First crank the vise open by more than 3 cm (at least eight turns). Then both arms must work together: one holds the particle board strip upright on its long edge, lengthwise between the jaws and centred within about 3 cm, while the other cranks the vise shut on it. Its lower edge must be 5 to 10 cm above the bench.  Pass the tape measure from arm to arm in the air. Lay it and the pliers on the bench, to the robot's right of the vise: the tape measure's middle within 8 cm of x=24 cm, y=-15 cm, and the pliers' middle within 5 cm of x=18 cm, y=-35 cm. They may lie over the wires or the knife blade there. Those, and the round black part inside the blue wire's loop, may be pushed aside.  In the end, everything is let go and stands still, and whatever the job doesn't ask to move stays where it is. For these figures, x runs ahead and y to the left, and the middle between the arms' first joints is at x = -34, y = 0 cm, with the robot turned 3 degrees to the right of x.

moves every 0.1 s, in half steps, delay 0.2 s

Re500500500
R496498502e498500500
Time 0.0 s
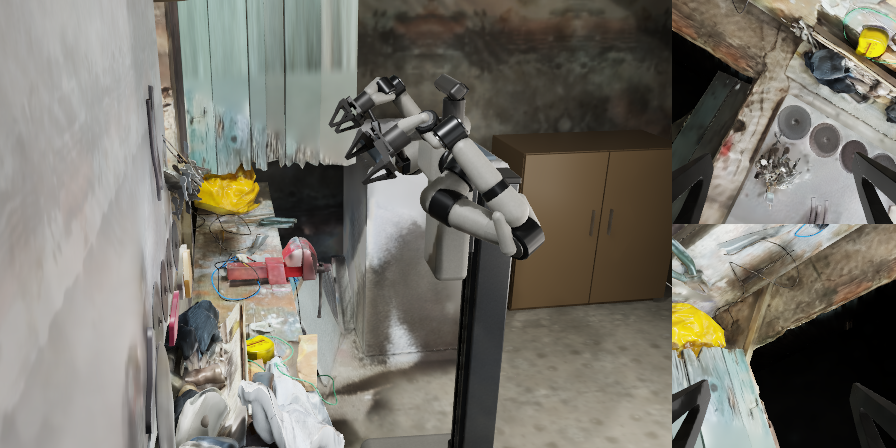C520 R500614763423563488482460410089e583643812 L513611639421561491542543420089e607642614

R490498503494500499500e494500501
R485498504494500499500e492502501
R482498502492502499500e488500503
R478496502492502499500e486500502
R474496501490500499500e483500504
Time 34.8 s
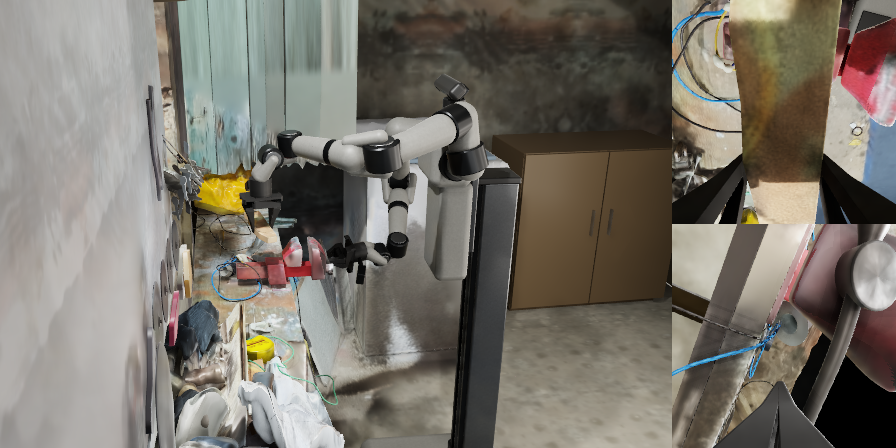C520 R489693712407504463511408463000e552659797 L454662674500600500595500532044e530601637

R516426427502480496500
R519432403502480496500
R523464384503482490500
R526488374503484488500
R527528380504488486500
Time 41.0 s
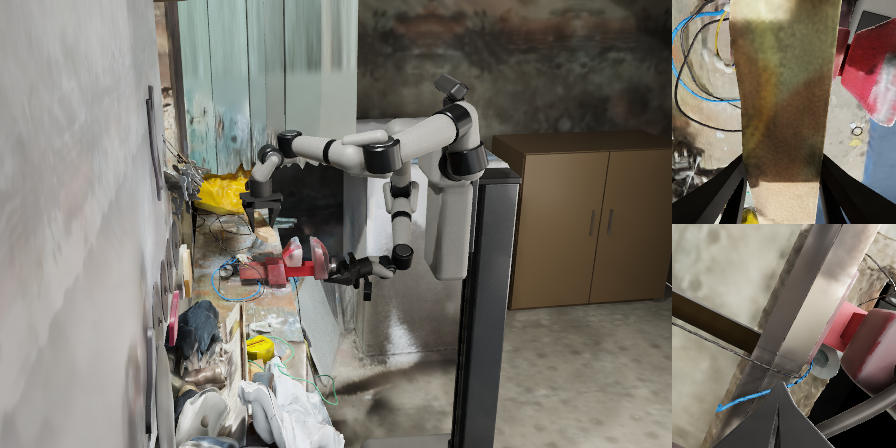C520 R493710709408514463503409459000e555666792 L454662674500600500595500532044e530601637

R489468513499498506500
R489480507
R492488501
R494488499
R494488499
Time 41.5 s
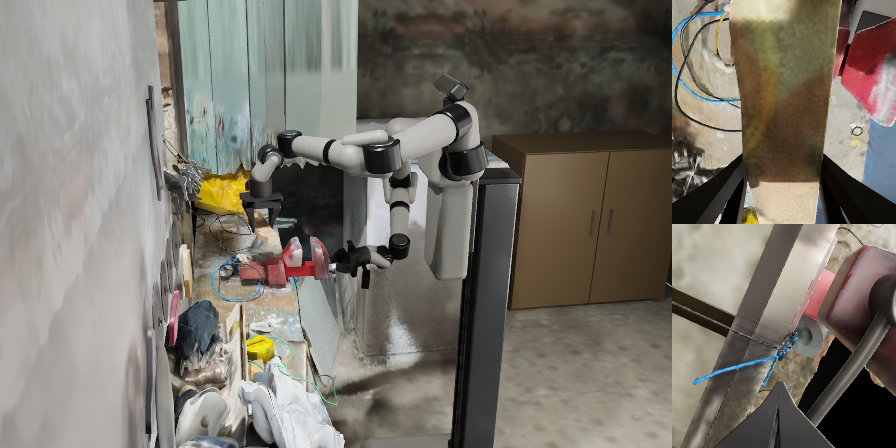C520 R492705712408511462506409459000e555661797 L454662674500600500595500532044e530601637

R494488499
R494490499
R494492499
R496492500
R496494500
R498496500
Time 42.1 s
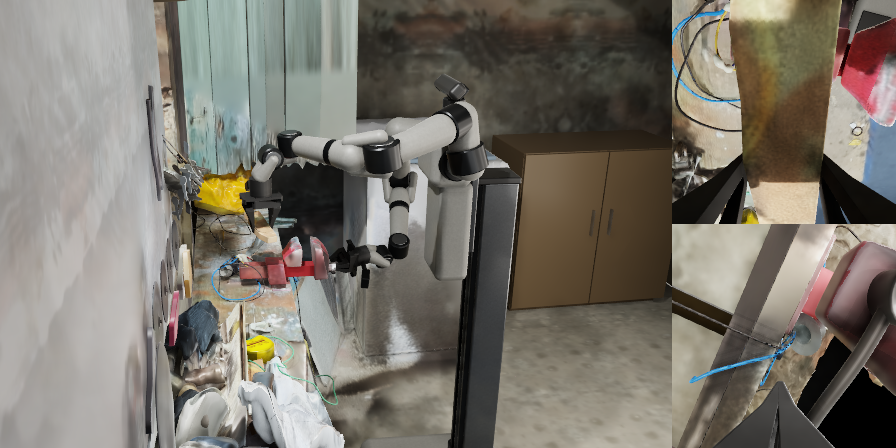C520 R492704712408510462507409459000e554660797 L454662674500600500595500532044e530601637

hold
R506500503502496498500
R513502506502490496500
R533508512507478491500
R550516518514468483500
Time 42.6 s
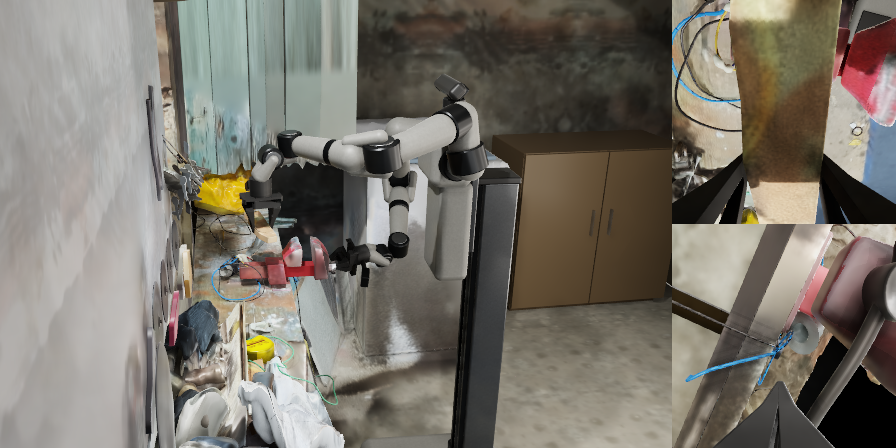C520 R492703713409510461507409459000e554658798 L454662674500600500595500532044e530601637

R544488521514474485500
R530456519509482489500
R507414507505490494500
R496394504
R470392499496494498514
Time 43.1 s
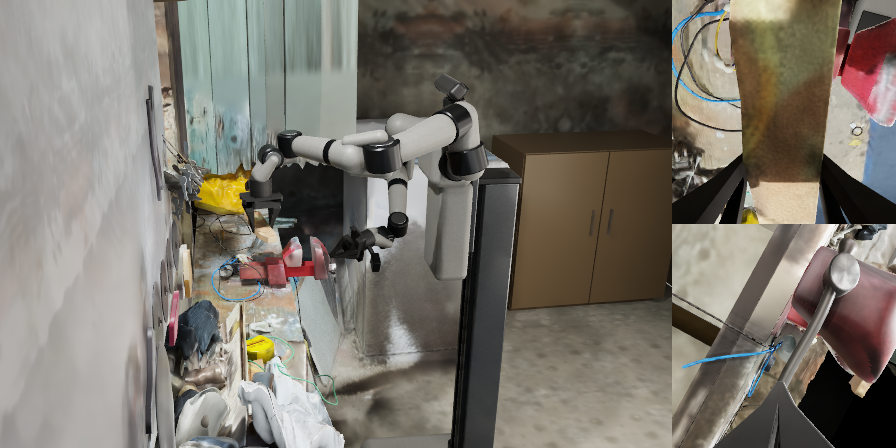C520 R498695716418520446508411455000e553641808 L454662674500600500595500532044e530601637

R450402496493490493507
R415428491479480490517
R391446484467470488511
R381470487466468484522
R383472481462468484516
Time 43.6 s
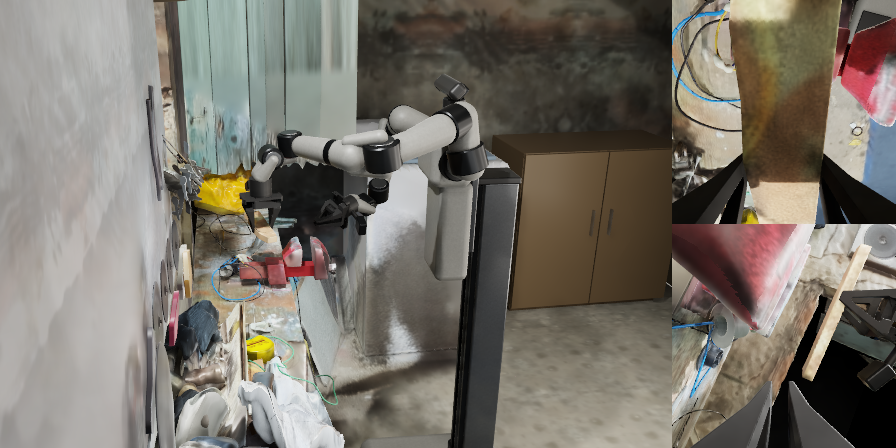C520 R484670714426518435508406466013e550623812 L454662674500600500595500532044e530601637

R394472478465472486519
R408478480469476487512
R442486481477482489510
R463492488485488494505e484556478
R491500489490492497500e499542490
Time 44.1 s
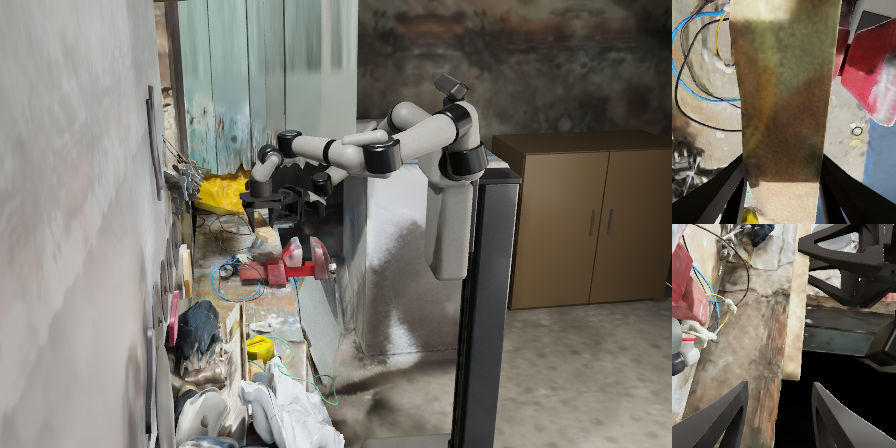C520 R456662711446504416502400494041e539629806 L454662674500600500595500532044e530601637

R500520498497500494500
R512530497501498492500
R506520501
R504516500
R504518500
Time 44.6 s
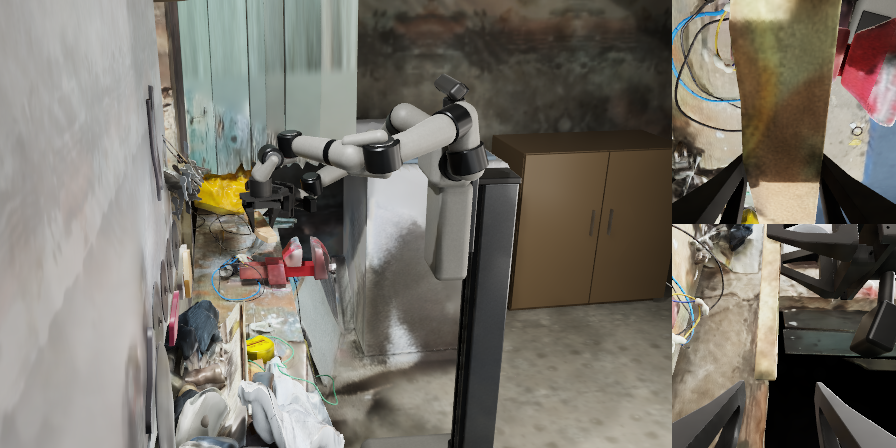C520 R452658709449498414502400501044e537635804 L454662674500600500595500532044e530601637

R504514500
R504510500
R504508500
R502504498
hold
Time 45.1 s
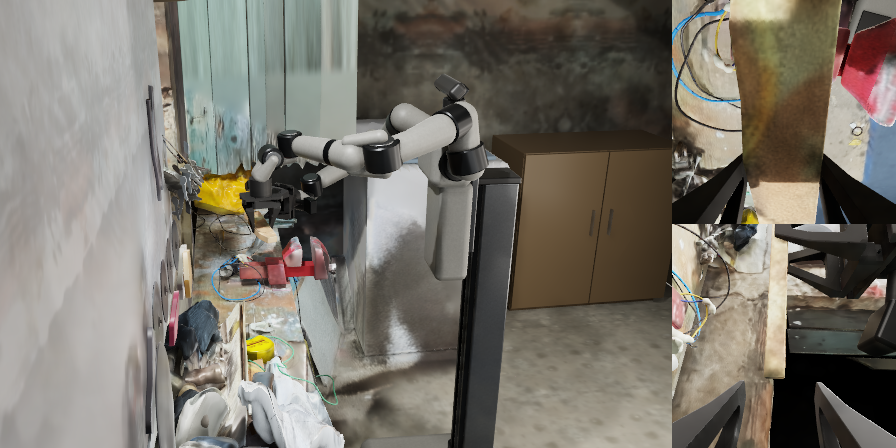C520 R452660710449500414501400500044e537635804 L454662674500600500595500532044e530601637

hold
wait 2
R495500489
R490500481
R480498460
R472496445e486564462
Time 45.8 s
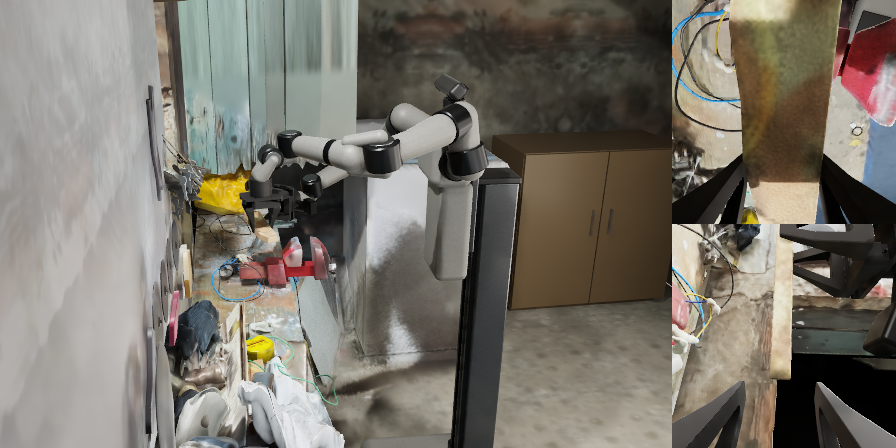C520 R452661709449500414500400500044e536637803 L454662674500600500595500532044e530601637

R472490443e488568460
R477490451
R488496466
R488494483
R493492491e501520490
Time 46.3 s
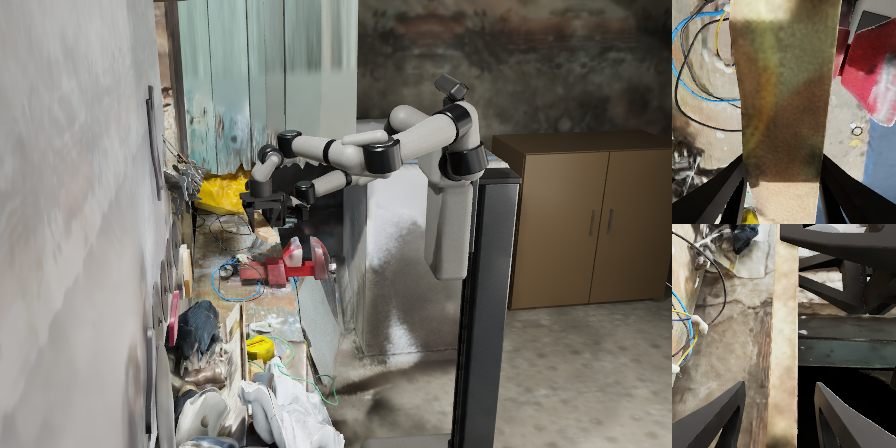C520 R446662698449501414499400500044e533647795 L454662674500600500595500532044e530601637

R494492497e503516494
R496492500498502502460
R498492500498500502460
R498490500498500502471
R498494500500500502485
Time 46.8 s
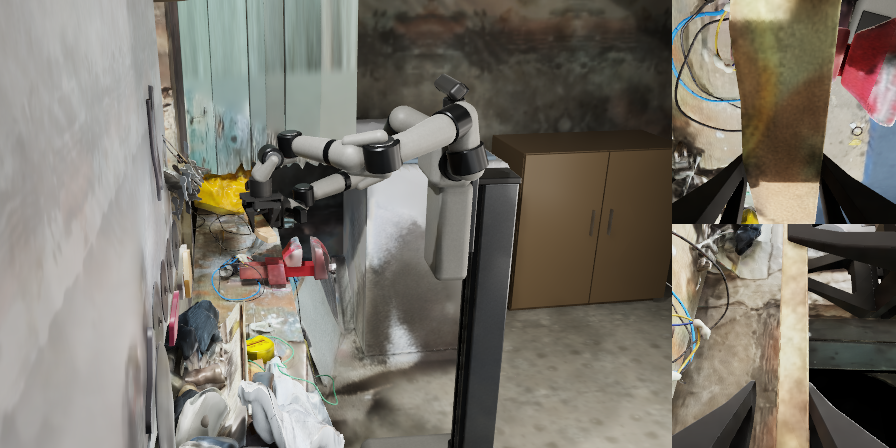C520 R446663696449501414499400500023e533650793 L454663674500600500595500532044e530601637

R498494500500500502486
R498494500500500502486
R498496500
R498496500
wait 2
L500500500500500500525
L500500500500500500525
L500500500500500500522
L500500500500500500505
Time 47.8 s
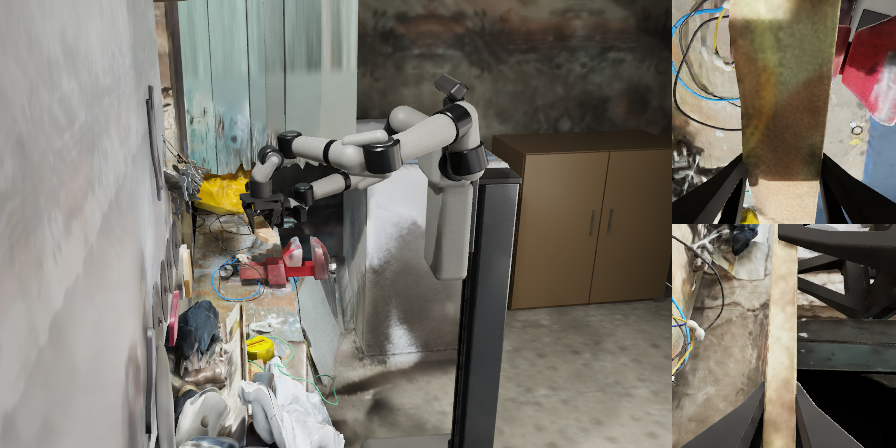C520 R445662696450501414500400499016e533650793 L454663673500600500595500532063e530601637

hold
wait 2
L500488498
L500476498
L506450479497504506500
Re508520497 L511434459497506510500e541446472
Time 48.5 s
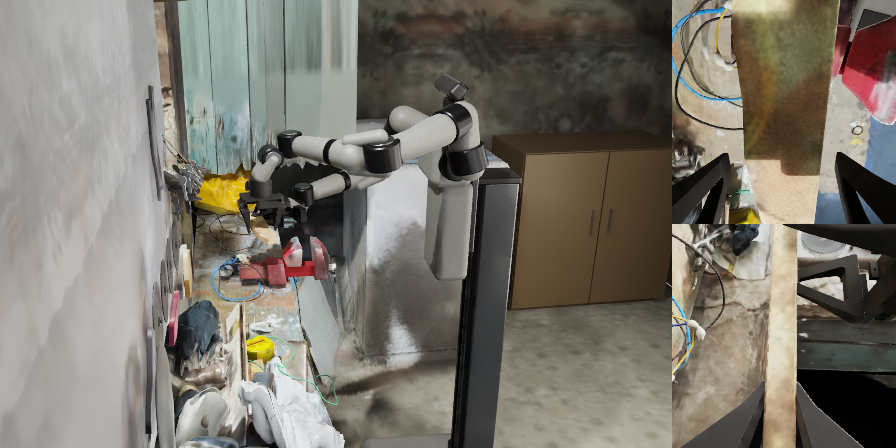C520 R445662696450501414500400499016e533650793 L454661674499600499595501532067e532599635

R506500503501502492490e514516504 L522454410493512523500e576458430
R514504504504502486490 L526482376488518539500
R523504511507502473490 L553520365489518541500
R528512519513504459490 L567532371489518545500
R536512522515504451490 L570534417486522551484
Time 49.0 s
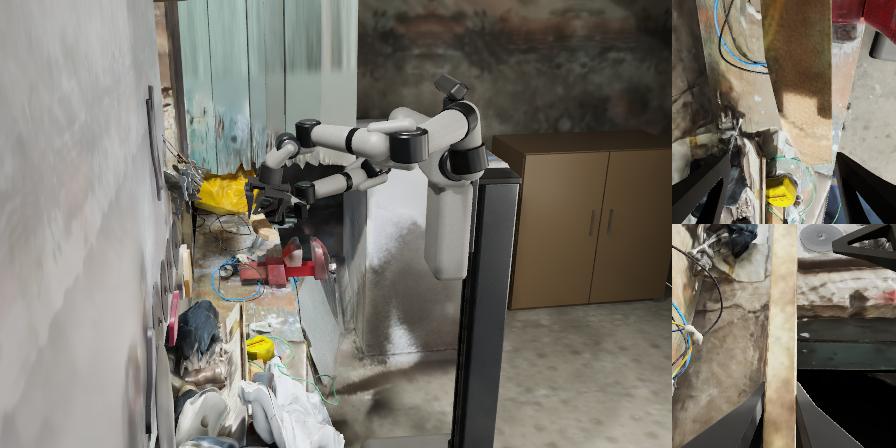C520 R447661696449506414489401499016e535650796 L458651653472596495594528517067e550592622

R538508522516504449490 L564538453486524553484
R536504524515504451490 L564542487486528555475
R538506522515504451490 L565540495484528557484
R540508521518504450490 L570542506484528557476
R540506521517504452490 L571542516486528557485
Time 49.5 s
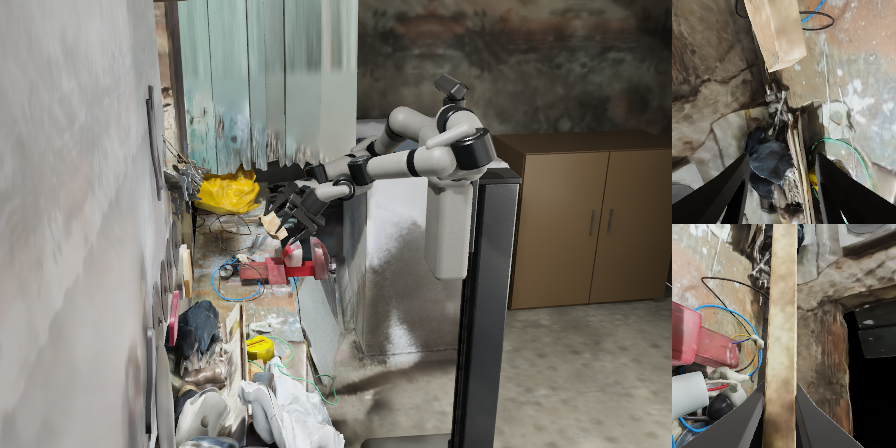C520 R455663701455535418450414490016e538639804 L471657644431572496572569492038e577591610

R538502520515504451490 L565540529486530555481
R540502521514504449490e497434508 L560538539486530555489
R540502521513504451490e494436503 L559542567489522543491
R536498524515504453490 L565556590493514527500
R533500526515504451490 L559552623500514518500
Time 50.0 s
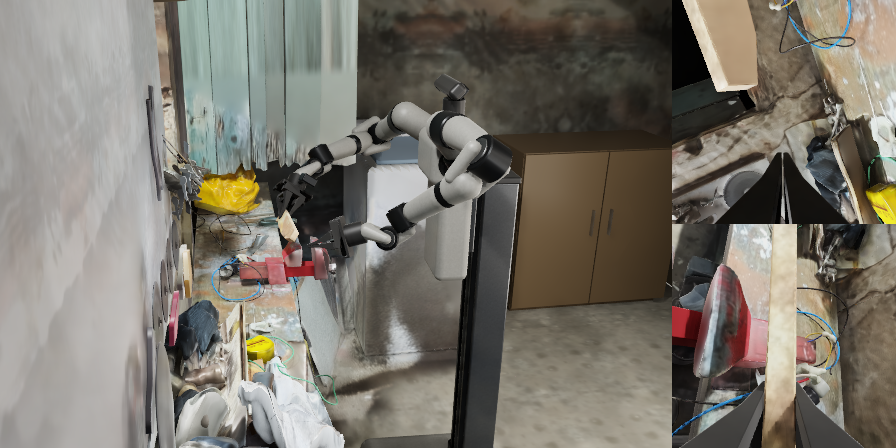C520 R467666705476562425416448484016e538626807 L487664651404528511523592467000e583598609

R536500522515504451490 L548546628500512516500
R530500517513502457490 L537538617500510514500
R527498511510502463490 L531532602501510512500
R522500504507500475490e491482491 L520522571499506508500
R516498502504500484490e495484493 L513514548500504504500
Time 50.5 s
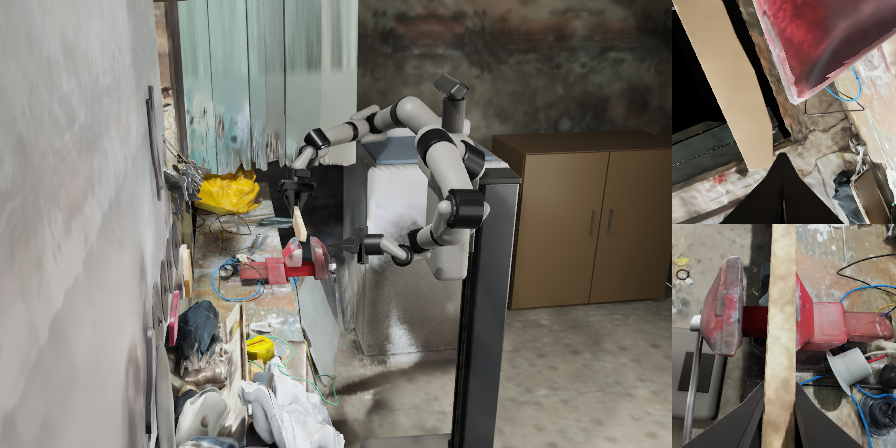C520 R475666711502576435402489484016e536617807 L498673677402509520501592462000e572625608

R506494501501500494490 L506506521e501528506
R502496500 L505506507e512516499
R502498500 L504510498
L504504500
hold
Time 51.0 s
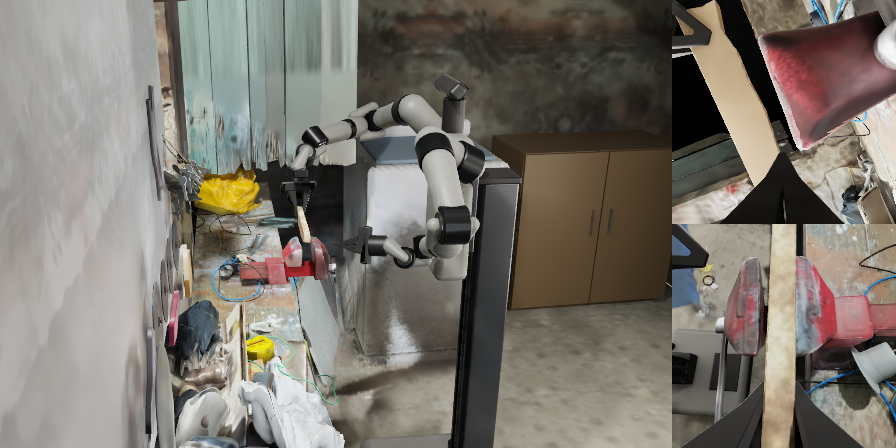C520 R477667712509577437401499485016e535615805 L501676685403506522497592461000e568634612

hold
hold
hold
hold
hold
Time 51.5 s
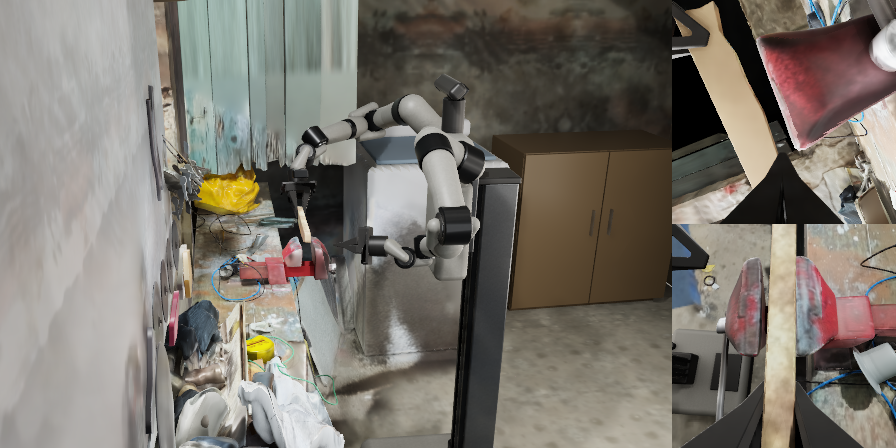C520 R478667712510577437401500484016e535615805 L501676686403507522497592461000e569635611

R502508500
R502514500
R500532502
R500546500
R500554500 L493496511500502500500
R500550498 L487494523500504498500e496510504
R494542497 L474488549500508496500e476518513
R492540495 L466484569501508494500
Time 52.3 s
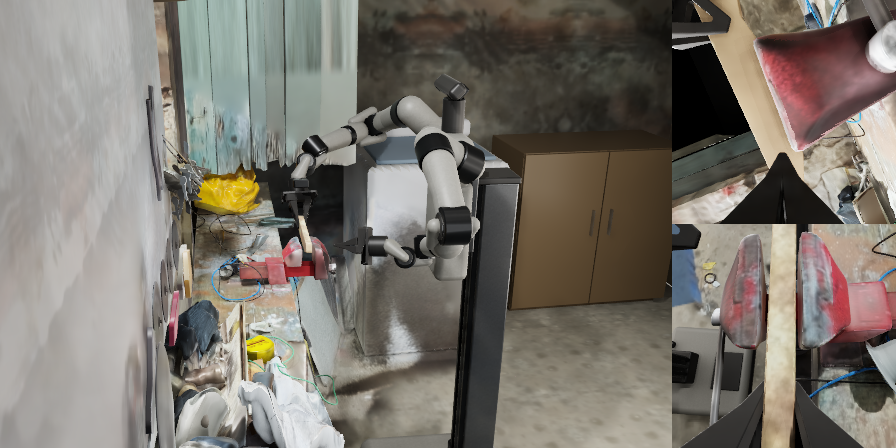C520 R478676712510577437401501484016e535619805 L500676687403508523498592460000e566636613

R492528495 L465500599499508492500
R493516493 L469522613497508488500
R492506495 L479552602498504486500
R494504497 L487562583499500488500
R494502499 L494568552499498490500e495566548
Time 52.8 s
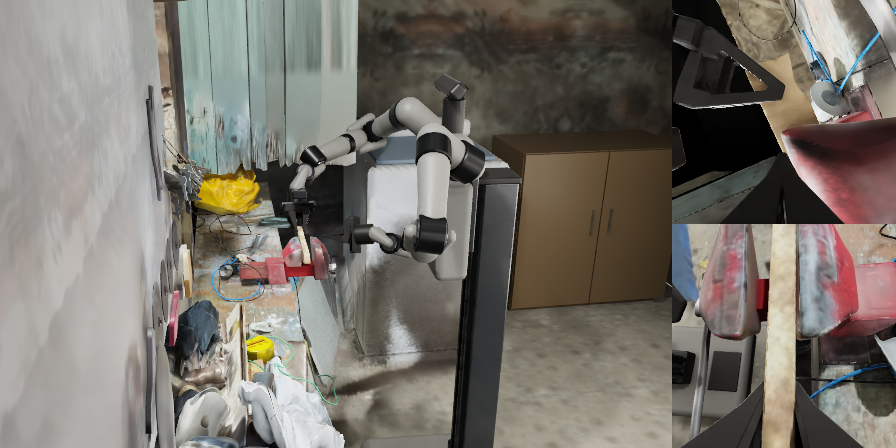C520 R477682712511577437401501484016e534623804 L492678706405517527505591460000e557644621

R494502499 L498560532499498492500e513556532
R494502499 L501578508497494492500
R494502499 L504598500495490489500
R494502499 L508598479495486491500
R496500502 L511596459495482491500
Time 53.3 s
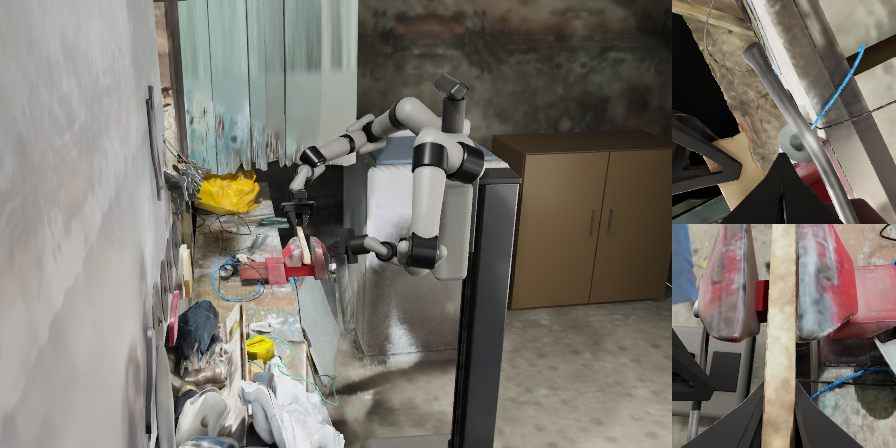C520 R477682712511577437401501484016e534624804 L491695716406525524513590458000e555658631

R496500502 L513578433494480499500
L515570415494478503500e557530494
L520546396495482509500e567514473
L523530382494484513500
L524496378496490516500
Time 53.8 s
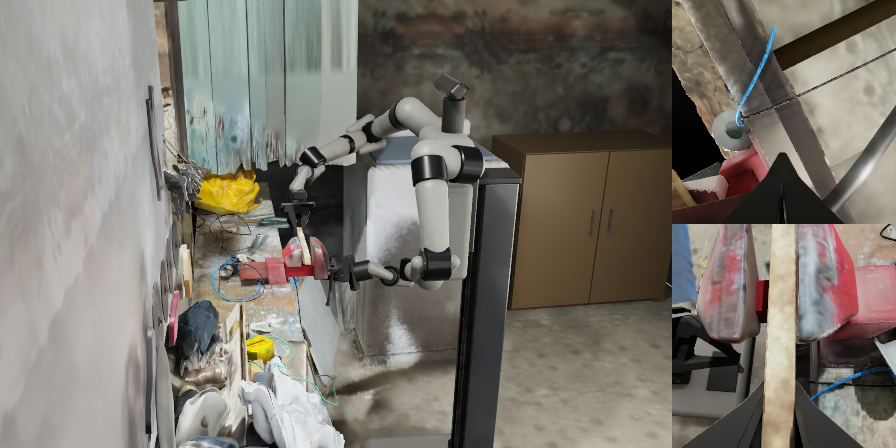C520 R477683711511577437401500484016e534624804 L492712704404525509519589459000e564667634

L519464379500496520500
R500500500 L500500500500500500500
L500500500500500500500
L496478496509502509500
hold
